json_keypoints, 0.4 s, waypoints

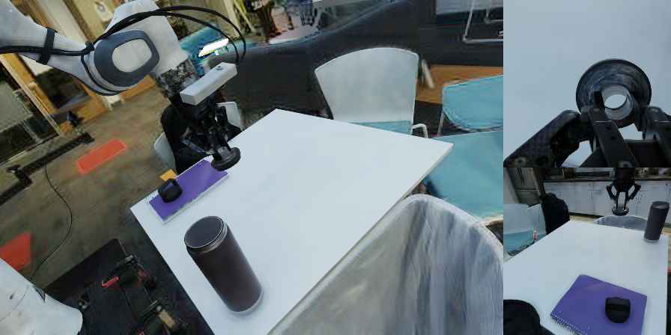R 515 -33 238, 5 -12 -99, -97 -25 -2, 30. Camera 275 -646 563, 37 77 -52, 73 -59 -34
{"arm": {"points": [508.8, -18.2, 356.7, 539.6, -26.2, 238.3, 491.2, -38.9, 237.2]}}

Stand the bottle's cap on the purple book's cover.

{"arm": {"points": [557.5, 170.7, 256.2, 571.8, 163.5, 136.9, 552.5, 158.6, 136.5]}}
